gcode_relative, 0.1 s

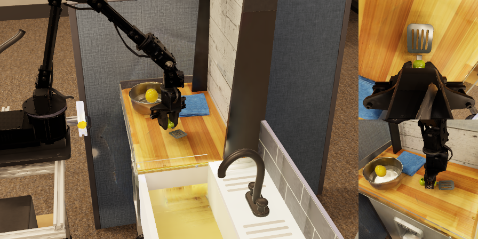R 287 -18 36, -1 0 -100, -92 -39 0, 19. Camera 108 -1022 673, 17 83 -53, 98 -20 0

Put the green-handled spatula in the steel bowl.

G91 G1 X-4.1 Y14.1 Z6.3 A1.0 B-1.6 C9.2 S3.3
